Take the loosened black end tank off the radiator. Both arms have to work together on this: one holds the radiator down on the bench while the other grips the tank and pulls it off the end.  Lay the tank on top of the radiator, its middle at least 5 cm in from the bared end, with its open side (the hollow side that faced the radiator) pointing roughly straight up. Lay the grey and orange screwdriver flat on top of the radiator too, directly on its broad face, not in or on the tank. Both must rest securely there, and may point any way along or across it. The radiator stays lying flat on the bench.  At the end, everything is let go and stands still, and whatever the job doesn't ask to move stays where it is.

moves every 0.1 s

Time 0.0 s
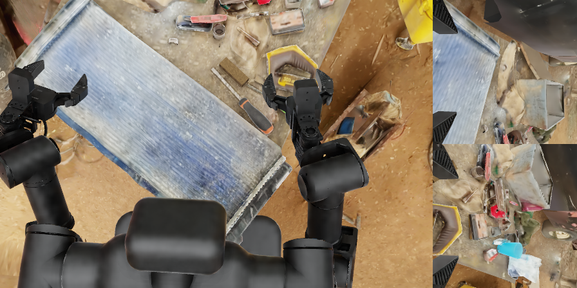C580 R545810353492556583599499510108e558807231 L403818358526558577595500468108e409812237

R503502492499499503500 L505501498500499498500
R507504484498498506500 L510501495499499496500
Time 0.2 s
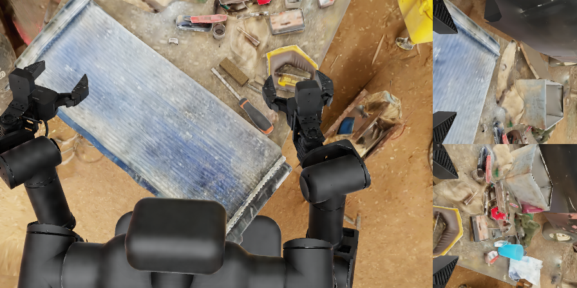C580 R545810351489556582599502512108e558807230 L404819357526558577595498469108e410812237

R516507471496498510500 L518502491498498493487e507501492
R520509461494497513500e517493465 L523502489498497491487e511502489
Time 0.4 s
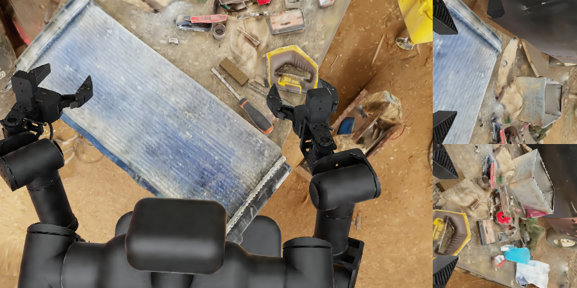C580 R546811344481557580598512515108e560806225 L408819355528557577595492471104e412812236

R528512452493496516500e524487454 L529504486498496488477
R536514447492496518500 L533504485498496487483
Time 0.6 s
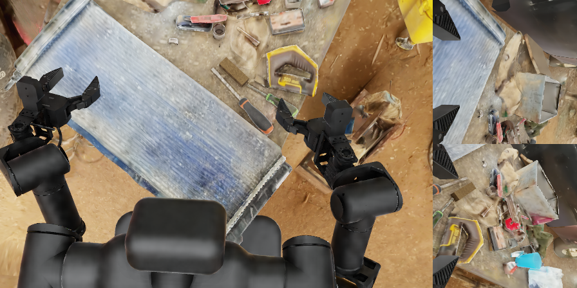C580 R550813335469557576595525519108e564804216 L414820353531556577595484474091e416813233

R537517443491497519500 L535504484498496486478
R536516442491497518500e529466441 L534503483497495486485
